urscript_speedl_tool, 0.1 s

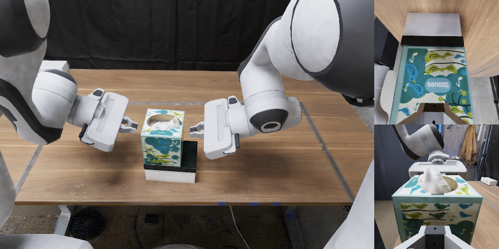R 33 534 524, -93 36 6, 6 -1 100, 0. L -145 537 540, 93 35 -5, 5 1 100, 0. Camera 715, 2 69 72, 100 -3 0

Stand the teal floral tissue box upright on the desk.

speedl(in_tool([0.007, 0.001, 0.022, 0.00, 0.00, 0.00]), a=5) # right
rq_move(255) # right
speedl(in_tool([-0.010, 0.001, 0.025, 0.00, 0.00, 0.00]), a=5) # left
rq_move(255) # left
